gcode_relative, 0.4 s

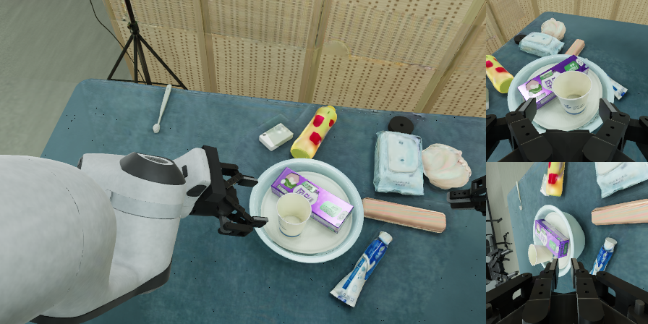R 446 -318 238, 14 75 -65, -12 -63 -76, 17. L 414 51 198, 28 -77 -57, -94 -34 0, 77. Camera 90 34 847, 53 7 -84, 13 -99 0

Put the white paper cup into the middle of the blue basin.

M2
